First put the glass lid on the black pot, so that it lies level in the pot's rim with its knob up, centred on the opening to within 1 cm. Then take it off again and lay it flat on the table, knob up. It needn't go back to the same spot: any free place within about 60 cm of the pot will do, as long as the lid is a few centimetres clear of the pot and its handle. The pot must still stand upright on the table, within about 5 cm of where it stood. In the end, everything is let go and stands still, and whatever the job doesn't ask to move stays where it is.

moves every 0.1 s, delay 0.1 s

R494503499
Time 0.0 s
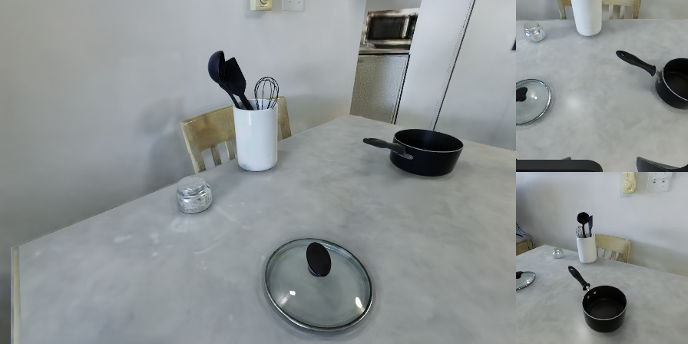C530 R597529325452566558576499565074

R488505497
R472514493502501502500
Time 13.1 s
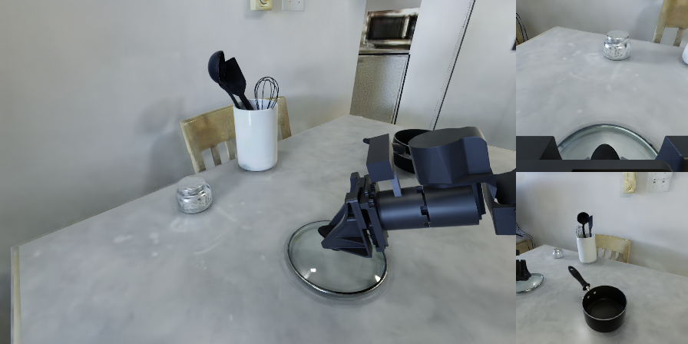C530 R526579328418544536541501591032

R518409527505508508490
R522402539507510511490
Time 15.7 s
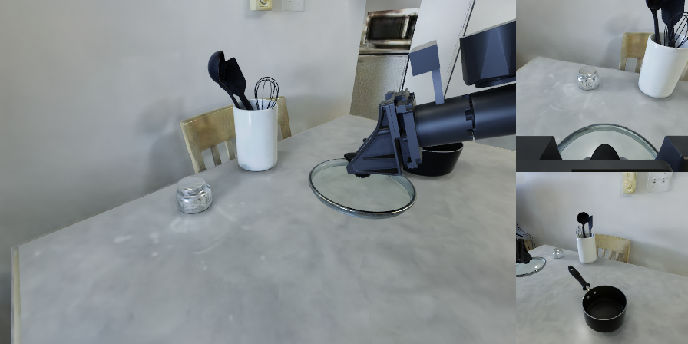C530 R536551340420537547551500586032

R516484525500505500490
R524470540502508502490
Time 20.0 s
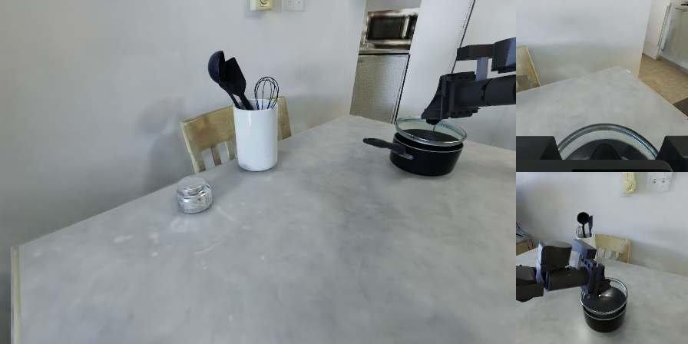C530 R611555415475531592597501526032

R502507500
R501509500
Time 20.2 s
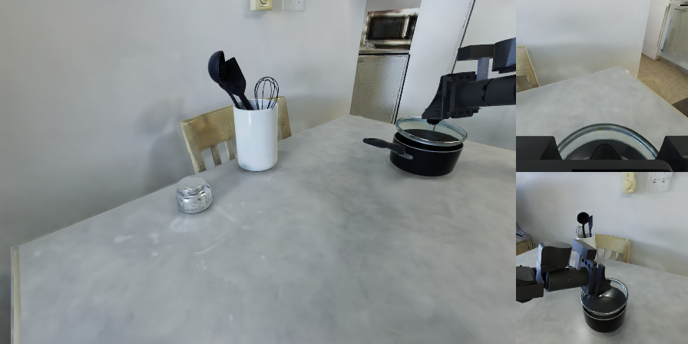C530 R611556415475530592597501526032

R501511499
R501513499
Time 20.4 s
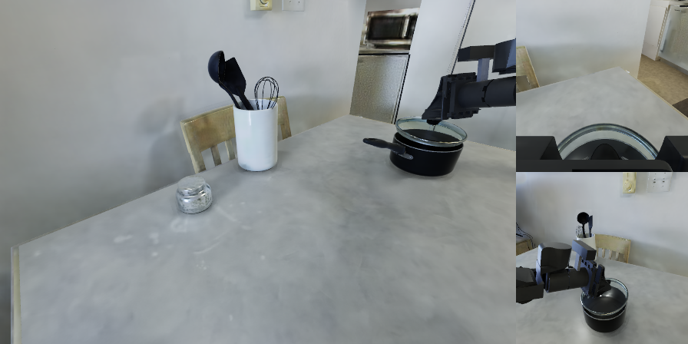C530 R611556415475529592597501526032

R501513499
R501511499
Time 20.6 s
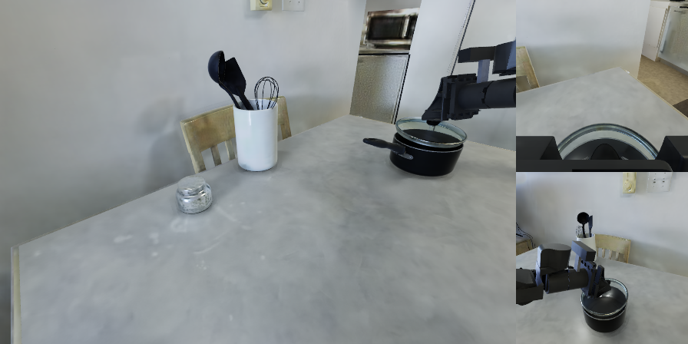C530 R611557414475530592597501526032

R501509500
R501509500
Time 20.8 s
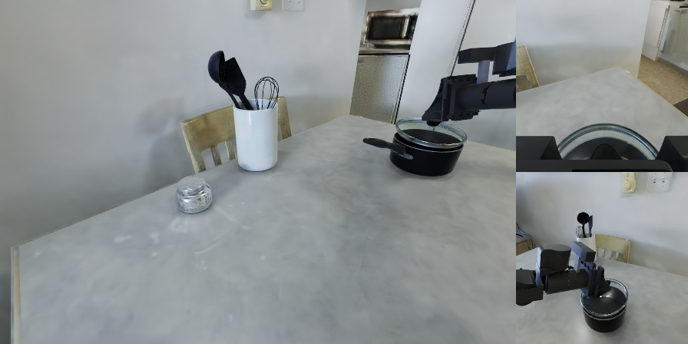C530 R611557414475529592597501526032

R501509500
R501509500
R501509500
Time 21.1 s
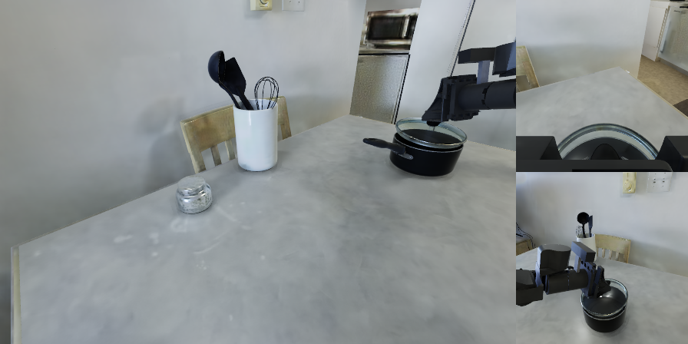C530 R611557414475529592597501526032

R501508500
R501508500
